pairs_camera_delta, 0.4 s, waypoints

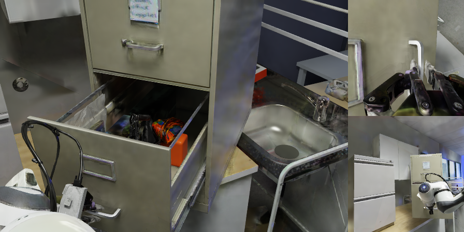R -185 229 832, 48 22 85, -23 97 -12, 13. Camera 839, 0 -86 -51

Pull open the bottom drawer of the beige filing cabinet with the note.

position x=-3 y=+0 z=-19 rotation rx=-0.6 ry=+0.1 rz=+0.3 grip=+37
